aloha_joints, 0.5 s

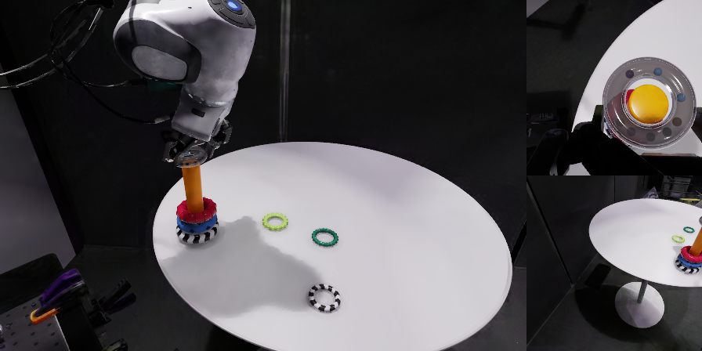R joints -19 -3 13 -139 44 125 60, 470 59 208, 5 55 -83, 100 -10 -1, 82. Camera 178 -483 491, 60 64 -48, 73 -69 -1
[-0.339, -0.053, 0.219, -2.432, 0.777, 2.188, 1.045, 0.93]

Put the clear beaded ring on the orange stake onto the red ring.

[-0.333, 0.069, 0.235, -2.436, 0.833, 2.300, 0.949, 0.73]
